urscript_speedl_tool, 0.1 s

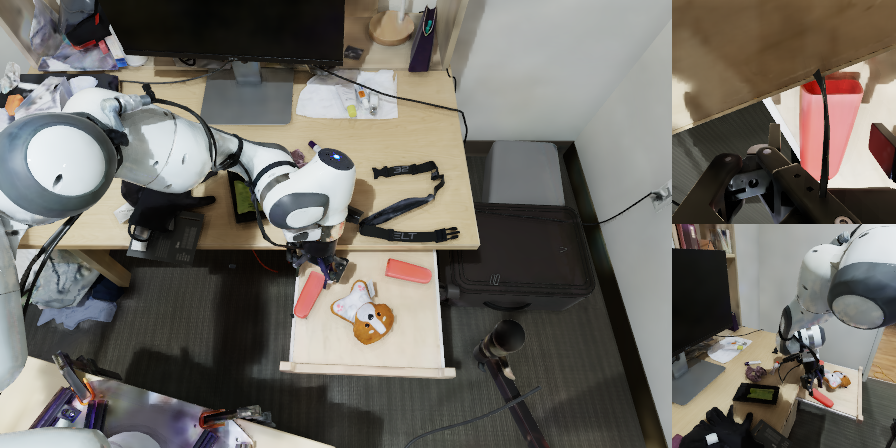R -53 959 340, -16 93 -33, 90 0 -43, 66. Camera 928, 0 89 45, 100 0 0

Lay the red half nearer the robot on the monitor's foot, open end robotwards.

speedl(in_tool([0.002, 0.000, 0.015, 0.00, 0.00, 0.00]), a=5)
rq_move(62)
